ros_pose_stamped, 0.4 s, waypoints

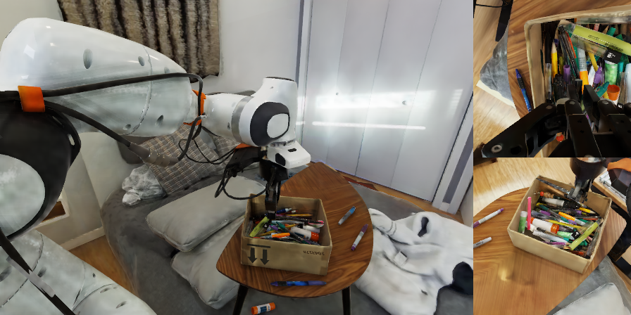R 416 -103 150, -7 -1 -100, 94 34 -7, 8. Camera -60 -333 586, 73 52 -45, 57 -82 -3
pose: {position: {x: 0.4160, y: -0.1032, z: 0.1505}, orientation: {x: -0.574, y: -0.818, z: 0.026, w: 0.025}}
gripper: {position: 0.0078}

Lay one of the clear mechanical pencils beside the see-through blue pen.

pose: {position: {x: 0.3713, y: -0.1072, z: 0.1706}, orientation: {x: -0.547, y: -0.836, z: -0.044, w: -0.018}}
gripper: {position: 0.0000}
